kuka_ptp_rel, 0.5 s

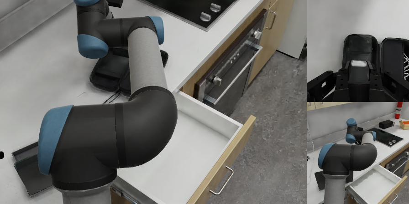R joints -176 -50 63 -126 -99 20, 836 153 120, 40 -13 -91, -30 -95 0, 30. Camera -118 38 952, 64 -1 -77, -2 -100 0

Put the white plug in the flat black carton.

PTP_REL {A1 0.04, A2 -0.11, A3 0.11, A4 0.15, A5 0.12, A6 0.23}
GRIP(0.0)
